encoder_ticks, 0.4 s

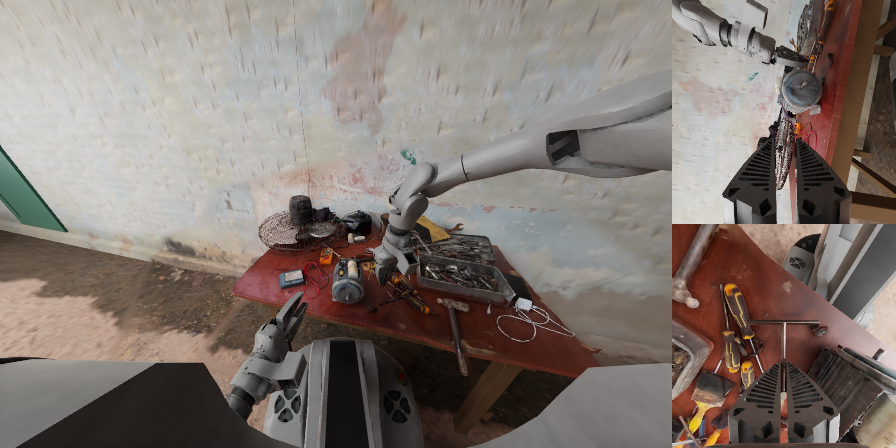R joints 30 -34 -133 -93 -32 44 33, 276 -146 60, 16 6 -98, -34 94 0, 6. L joints 130 46 22 -127 57 19 28, 156 130 91, 95 -31 0, -6 -17 -98, 36. Base. Camera -244 23 561, 89 0 -46, 1 -100 0
2388,1658,530,986,1682,2547,2420,6,3523,2569,2294,598,2697,2269,2363,36,0,0,2048

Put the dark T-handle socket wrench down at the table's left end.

2423,1655,535,985,1706,2576,2431,0,3523,2569,2294,598,2697,2269,2363,37,0,0,2048
